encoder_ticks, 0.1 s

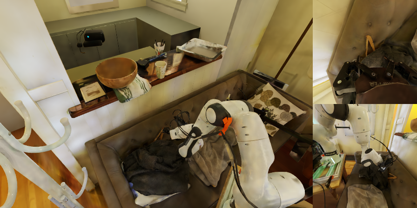R joints -43 55 10 -122 -23 214 -119, 581 -269 -13, 64 -9 -76, -76 -25 -60, 85. Camera 222 404 1045, 41 -60 -69, -82 -57 0
1555,2670,2159,658,1791,4478,692,85

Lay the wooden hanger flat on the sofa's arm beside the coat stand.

1576,2723,2158,729,1810,4462,693,44
